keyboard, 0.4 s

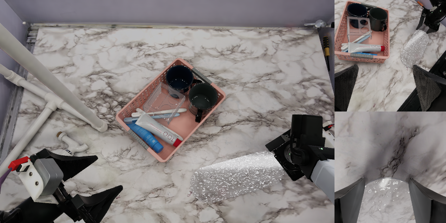R 357 739 114, 33 92 23, 54 2 -84, 69. L -132 484 42, 72 20 66, 69 -27 -67, 86. Camera 756, 0 94 34, 100 0 0

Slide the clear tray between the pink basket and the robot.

R> a16 s25 e4
